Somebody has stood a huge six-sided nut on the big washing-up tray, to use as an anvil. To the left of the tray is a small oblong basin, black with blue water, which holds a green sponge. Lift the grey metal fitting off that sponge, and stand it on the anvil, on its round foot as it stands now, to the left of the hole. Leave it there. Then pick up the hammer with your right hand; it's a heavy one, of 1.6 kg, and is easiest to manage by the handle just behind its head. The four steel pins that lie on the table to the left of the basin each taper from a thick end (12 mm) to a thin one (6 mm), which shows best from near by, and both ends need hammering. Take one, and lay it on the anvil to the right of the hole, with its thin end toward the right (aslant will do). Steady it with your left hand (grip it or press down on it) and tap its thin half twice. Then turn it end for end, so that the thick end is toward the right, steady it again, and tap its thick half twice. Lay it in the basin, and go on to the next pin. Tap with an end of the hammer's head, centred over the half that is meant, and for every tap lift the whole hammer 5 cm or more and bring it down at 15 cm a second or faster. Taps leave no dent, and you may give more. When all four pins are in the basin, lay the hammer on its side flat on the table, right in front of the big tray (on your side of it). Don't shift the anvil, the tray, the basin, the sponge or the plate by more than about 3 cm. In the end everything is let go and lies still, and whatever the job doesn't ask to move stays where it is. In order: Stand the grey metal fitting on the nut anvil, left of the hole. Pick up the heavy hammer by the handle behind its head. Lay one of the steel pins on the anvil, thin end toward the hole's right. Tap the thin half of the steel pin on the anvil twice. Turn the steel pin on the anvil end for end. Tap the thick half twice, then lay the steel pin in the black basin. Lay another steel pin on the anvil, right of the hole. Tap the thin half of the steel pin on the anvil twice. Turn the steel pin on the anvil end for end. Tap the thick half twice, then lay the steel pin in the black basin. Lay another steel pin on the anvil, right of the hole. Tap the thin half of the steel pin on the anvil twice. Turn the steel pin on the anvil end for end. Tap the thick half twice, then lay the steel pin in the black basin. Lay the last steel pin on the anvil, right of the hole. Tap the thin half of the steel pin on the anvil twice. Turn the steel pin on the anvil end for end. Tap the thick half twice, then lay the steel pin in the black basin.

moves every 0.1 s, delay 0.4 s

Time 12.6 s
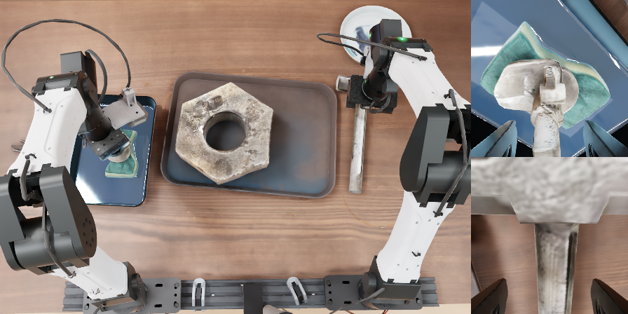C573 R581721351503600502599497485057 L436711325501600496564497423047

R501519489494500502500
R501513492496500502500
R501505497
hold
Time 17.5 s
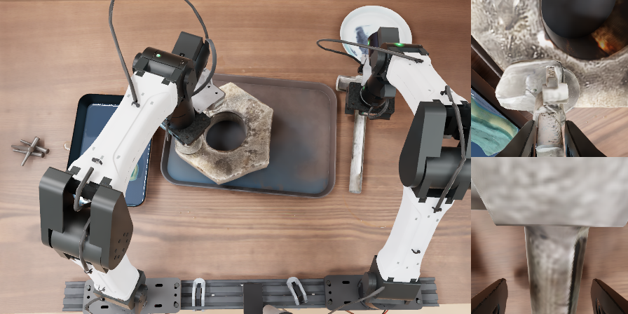C573 R581726349501600497599499486057 L479697326501600496576497435021

L500506496500500500490
L499504494
L499505496498500501490
L499508496496500501490
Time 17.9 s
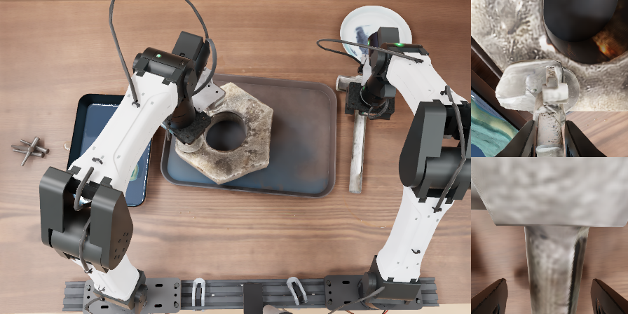C573 R581726349501600497599499486057 L479698327501600497577497436021

L499508496496500501490
L499508496497501501490
L499508496497501501490
L498509496497501501490
L498509496497501501518
L498508496497501501518
R500500500500500500460 L498507495496500501515
R500500500500500500460 L499502497
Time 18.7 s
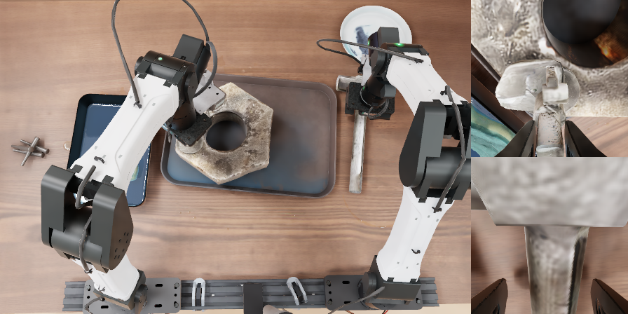C573 R581726349501600497599499486057 L479699327501600497577497436021

R500500500500500500465 L499486498504500499500
R498500500500500501470 L500472500509500497500
R498500500500500501470 L496458500513498496500
R498500500500500501470 L492446500517496495500
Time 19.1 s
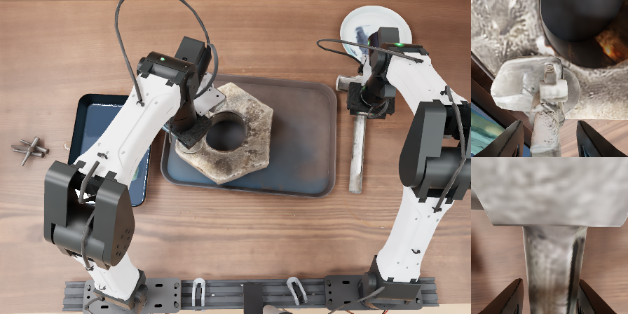C573 R581726349501600497599498486033 L479701326500600495577497436037

L491452500515495495500
L479473499508488498500
L466492499502481500500
R498488500 L457503498499475501500
